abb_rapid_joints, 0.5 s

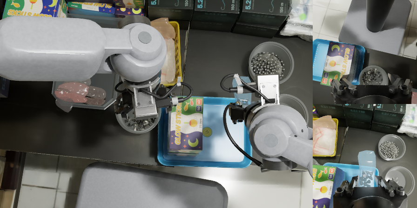R joints 25 29 -82 128 130 -24 59, 382 -165 220, 32 8 -94, 25 -97 1, 37. L joints -32 -57 79 -109 -8 0 71, 321 46 229, -19 -6 -98, -31 95 0, 87. Camera 157 -4 1268, 18 3 -98, 17 -98 0
T_ROB_R: MoveAbsJ [25.3,29.0,-81.8,127.9,130.5,-24.0,59.0], vmax, fine, tool0;
T_ROB_R: g_MoveTo 37.5;
T_ROB_L: MoveAbsJ [-31.7,-57.3,79.2,-108.7,-8.2,0.0,70.5], vmax, fine, tool0;
T_ROB_L: g_MoveTo 87.2;

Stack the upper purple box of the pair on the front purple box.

T_ROB_R: MoveAbsJ [19.3,51.3,-78.8,132.0,137.8,1.0,76.9], vmax, fine, tool0;
T_ROB_R: g_MoveTo 0.0;
T_ROB_L: MoveAbsJ [-35.0,-32.3,83.4,-117.4,-6.0,-2.7,71.1], vmax, fine, tool0;
T_ROB_L: g_MoveTo 87.8;
